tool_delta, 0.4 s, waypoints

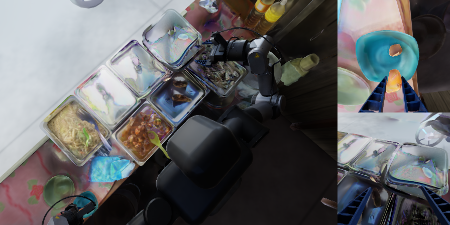R 165 761 449, -75 58 32, 39 -1 92, 101. L -491 978 -387, -9 99 -7, 54 0 -84, 26. Camera 1049, 0 98 17, 100 0 0

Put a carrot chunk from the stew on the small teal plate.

L499501513500500500493
